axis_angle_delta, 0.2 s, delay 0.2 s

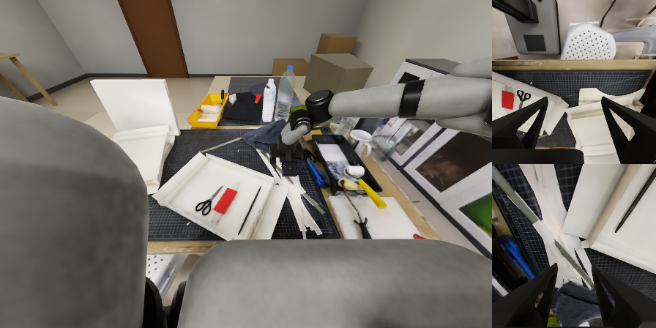R 448 -77 74, 0 -7 -100, 7 99 -7, 55. L 226 408 155, 1 0 -100, 0 100 0, 89. Base. Camera 64 61 488, 70 0 -71, 0 -100 0

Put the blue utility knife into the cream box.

right position: 2.6 -5.2 0.1; rotation: -0.16 0.02 0.99 5.5; gripper: 5.7
left position: 0.0 0.0 0.0; rotation: -0.76 -0.11 -0.63 0.1
base: 0.0 0.0 0.0
